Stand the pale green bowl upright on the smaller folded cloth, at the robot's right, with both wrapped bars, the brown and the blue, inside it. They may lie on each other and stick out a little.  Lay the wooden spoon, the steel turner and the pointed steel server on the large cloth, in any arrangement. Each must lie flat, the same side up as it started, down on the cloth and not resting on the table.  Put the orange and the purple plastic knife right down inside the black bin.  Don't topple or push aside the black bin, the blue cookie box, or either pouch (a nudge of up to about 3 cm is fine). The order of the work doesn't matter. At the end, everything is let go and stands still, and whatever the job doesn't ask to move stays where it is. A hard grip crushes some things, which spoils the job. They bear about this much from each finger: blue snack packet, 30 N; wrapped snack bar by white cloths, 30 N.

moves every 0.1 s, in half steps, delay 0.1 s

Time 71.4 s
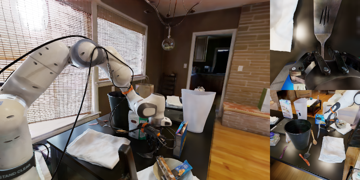C511 R536633425499600499428500569038e451495388

R505518503
R505514503
R505514503
R504514501502498500491
R504514501502498500491
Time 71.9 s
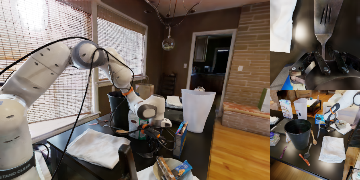C511 R537635425499600499428500570037e451497389

R502514502502498500493
R500510500
R500508500
R500510500
R500510500
R500510500
R500510500
R500510500
R500508500502498500494
R500508500502498500494
R500508500502498500489
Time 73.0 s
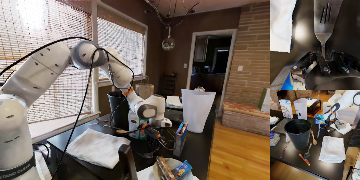C511 R537635426500600499428500570025e451497389

R500508498500498500494
R500508498500498500479
R499508496500498500484
R499508496500498500486
R499508494500498500490
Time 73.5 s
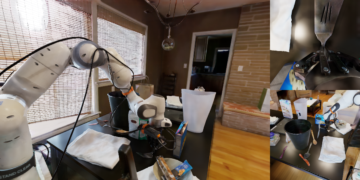C511 R537634426500600500428500569010e451496389

R497486494500500500490
R495462495500500500490
R481448497500506500490
R467436498500512500490
R437428499500522500490
R409422502500532500490
R401428502500534500490
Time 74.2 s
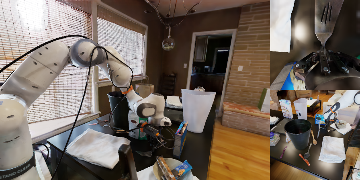C511 R535632426500600500431500573010e450494388

R403436502500532500490
R416444497500528500490
R431452492500524500490
R452458491500518500490
R468460492500512498490
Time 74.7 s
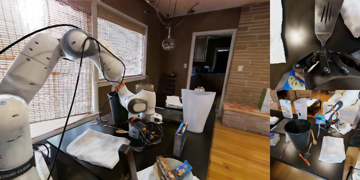C511 R522627428499600499443500582010e442487388

R479462494500508498490
R483464495502506498490
R485466497502506498490
R485466497502506498490
R486466499
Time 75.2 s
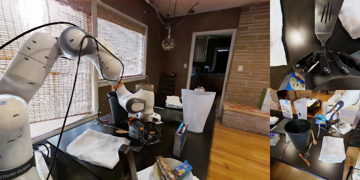C511 R521627427499600499445500584010e440485387

R488472500
R492482501
R498494498
R502504498
R504508497
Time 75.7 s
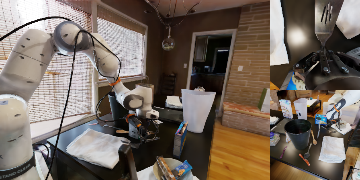C511 R518622427500600501447500585010e437482385

R504508501
R507506503
R507506503
R507506503
R507506503
R507506503
R507504503
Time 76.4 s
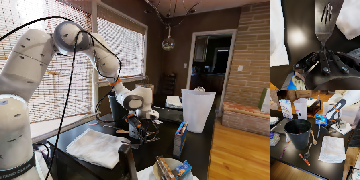C511 R518622426500600500447500585010e437482385

R507502503
R504500501
hold
hold
hold
